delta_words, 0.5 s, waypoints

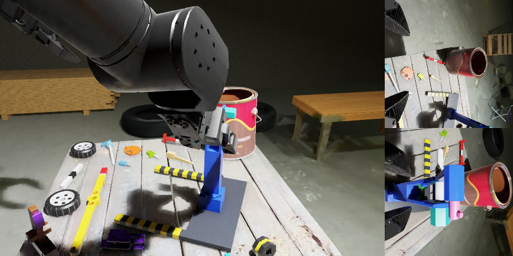R 44 292 536, 21 70 68, 95 0 -30, 54. L -322 173 889, 79 60 -6, -8 0 -100, 92. Camera 467, 0 41 91, 100 0 0

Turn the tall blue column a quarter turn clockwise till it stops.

R right 3 down 5 away 6 tipaway 0 close 1
